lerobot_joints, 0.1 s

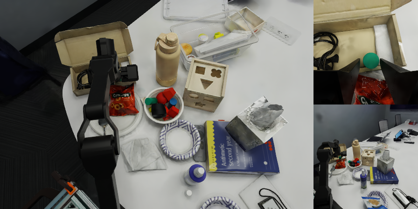R joints 48 140 116 -38 0 0, 390 434 60, 31 35 -88, 74 -67 -1, 39. Camera 156 3 761, 32 29 -90, 66 -75 0
{"j1.pos": 47.9, "j2.pos": 140.5, "j3.pos": 116.2, "j4.pos": -37.7, "j5.pos": -0.3, "j6.pos": 0.3, "grip.pos": 45}

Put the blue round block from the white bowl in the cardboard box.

{"j1.pos": 47.9, "j2.pos": 140.2, "j3.pos": 116.9, "j4.pos": -38.8, "j5.pos": -0.3, "j6.pos": 0.2, "grip.pos": 47}
